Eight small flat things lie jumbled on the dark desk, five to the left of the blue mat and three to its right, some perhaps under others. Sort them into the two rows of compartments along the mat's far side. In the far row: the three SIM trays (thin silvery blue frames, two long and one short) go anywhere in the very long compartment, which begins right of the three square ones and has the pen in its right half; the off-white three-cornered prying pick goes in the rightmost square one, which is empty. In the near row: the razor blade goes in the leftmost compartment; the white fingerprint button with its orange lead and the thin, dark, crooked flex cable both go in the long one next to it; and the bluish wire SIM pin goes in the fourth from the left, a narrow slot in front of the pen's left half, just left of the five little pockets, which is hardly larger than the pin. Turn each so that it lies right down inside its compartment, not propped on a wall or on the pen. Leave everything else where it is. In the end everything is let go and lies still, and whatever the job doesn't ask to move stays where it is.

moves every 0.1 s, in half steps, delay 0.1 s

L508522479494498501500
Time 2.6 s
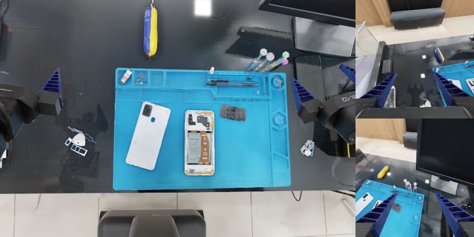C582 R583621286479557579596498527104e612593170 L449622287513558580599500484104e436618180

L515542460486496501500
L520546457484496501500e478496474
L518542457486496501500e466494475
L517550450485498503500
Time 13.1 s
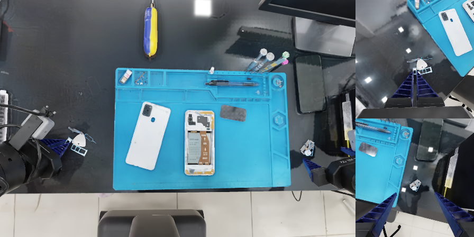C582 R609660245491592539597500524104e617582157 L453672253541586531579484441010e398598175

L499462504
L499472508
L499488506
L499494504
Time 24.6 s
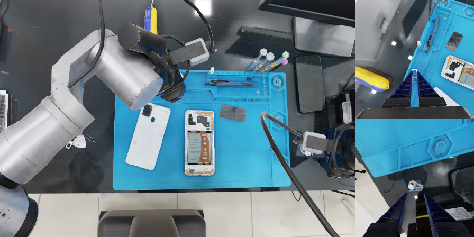C582 R611670248497600501523500597046e621574188 L521666294546586521540501408015e450591232

R496508501500498500500e502488509 L500516498
R496508501e504484511 L500514500
R502508498 L500512498e503492507
R500510498 L498512498e501490506
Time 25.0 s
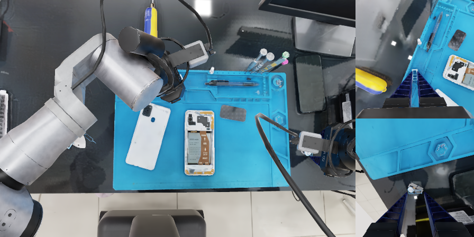C582 R610672248497600501522500598046e621573190 L522669294546586521540500408015e451592231

R502510498 L494514501
R500508500 L494512501
R500504500 L496506499
Re503490505 L496504499
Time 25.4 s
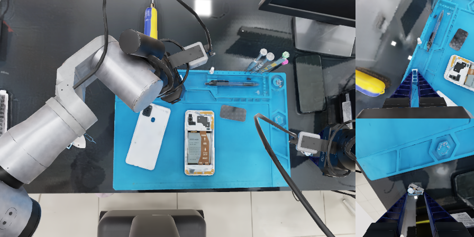C582 R610673248497600501522500597046e621573190 L522670294546586521540501408015e451591232

Re503490505 L496504499
L496502499
L496502499
hold
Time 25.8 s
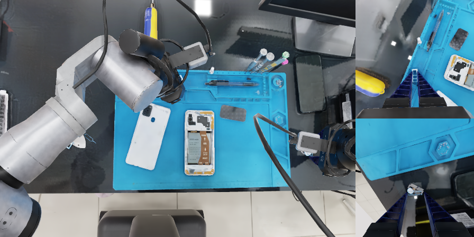C582 R610673248497600501522500598046e621573191 L522671294546586521540501408015e451591232

hold
L498502500498498502514
L500500500498498502505
L504496501
L504498501
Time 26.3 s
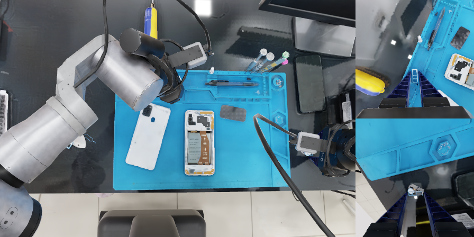C582 R610673248497600501522500598046e621573191 L521671294545587520540500409021e451591232

hold
hold
hold
R500502500 L500490500
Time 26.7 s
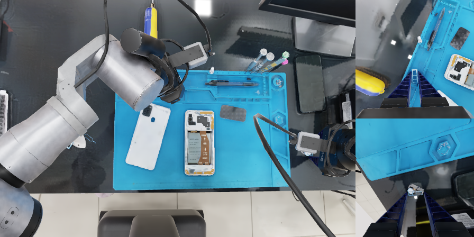C582 R610673248497600501522500598046e621572191 L521671294545587520541500409020e451590232

L500482500
L500486502
L496488501
L492488499
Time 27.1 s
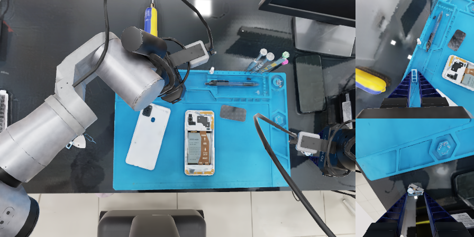C582 R610673248497600501522500598046e621572191 L522668294545587520541500409020e450590233

Re503486507 L490490498
Re504484509 L492492497
L492492499
L492490499e481492505
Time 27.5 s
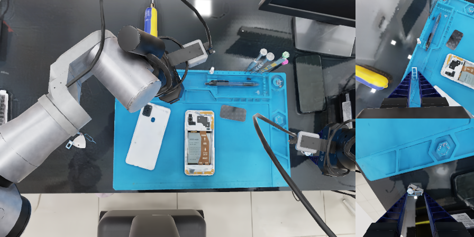C582 R610673248497600501522500598046e622571192 L520666293545587520541500409020e447590233

L492492499e481492505
L496496501
hold
hold
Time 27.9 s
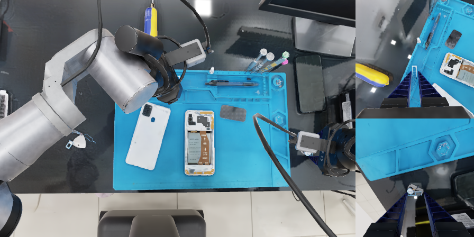C582 R610673248497600501522500598046e622571192 L519665293545587520541500409020e445589233

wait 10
R500504498
R500504498
R500504498
R501504496
R501504496
R501504496
R501504496
R501504496
R501504496
R501504496
R501504496
R501504496
R501504496
R501504496
R501504496
R501504496500500500487
R501504496500500500487
R500504498500500500492
